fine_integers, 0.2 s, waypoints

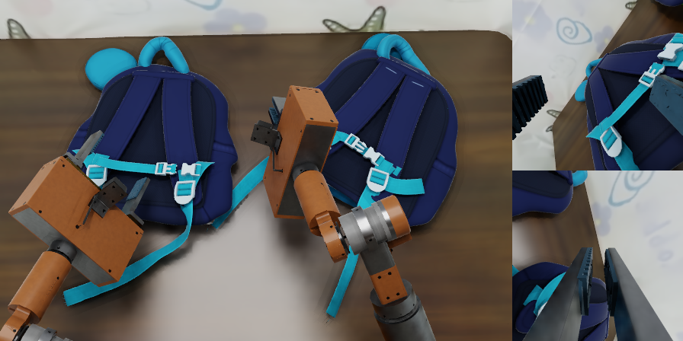R 478 -34 161, 85 16 -50, 53 -24 81, 10. L 395 204 159, 88 -28 -38, -47 -58 -66, 88. Camera 61 9 957, 37 -1 -93, -2 -100 0
47809,-3361,16130,17925,15420,11765,1017,39501,20408,15948,-20474,12621,-15625,8800

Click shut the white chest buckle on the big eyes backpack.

50084,-1354,16502,17289,16267,12781,962,41232,18238,16494,-22510,12550,-16994,8800
